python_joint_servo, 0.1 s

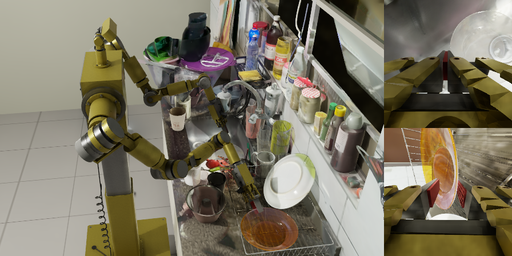R joints -53 100 -146 50 -24 -107 27, 607 -437 202, 29 -77 -57, -15 55 -82, 32. L joints -120 -109 86 -74 7 81 32, 629 306 94, 36 -22 -91, -55 -83 -1, 0. Camera 160 -1614 1462, 11 82 -56, 99 -14 0
right.servo_j([-0.917, 1.745, -2.553, 0.873, -0.412, -1.864, 0.477])
right.gripper.move(0.032)
left.servo_j([-2.087, -1.904, 1.506, -1.291, 0.118, 1.422, 0.551])
left.gripper.move(0.000)

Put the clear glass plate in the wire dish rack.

right.servo_j([-0.918, 1.755, -2.537, 0.921, -0.407, -1.855, 0.427])
right.gripper.move(0.033)
